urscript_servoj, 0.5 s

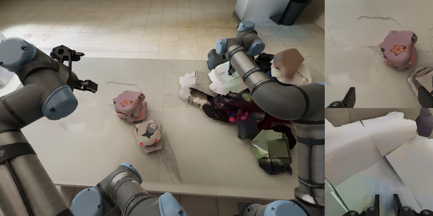R joints -78 -137 -45 -87 87 -73, 820 -326 178, 2 -4 -100, 100 -9 3, 23. L joints -44 -53 -110 -85 70 42, 375 412 428, 49 1 -87, -1 -100 -2, 88. Camera -74 68 905, 62 4 -79, 6 -100 -1
servoj([-1.3631, -2.3992, -0.7848, -1.5184, 1.5259, -1.2739]) # right
rq_move(189) # right
servoj([-0.7745, -0.9238, -1.9272, -1.4783, 1.2260, 0.7414]) # left
rq_move(0) # left

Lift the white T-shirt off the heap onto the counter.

servoj([-1.3624, -2.3953, -0.7286, -1.5792, 1.5259, -1.2732]) # right
rq_move(255) # right
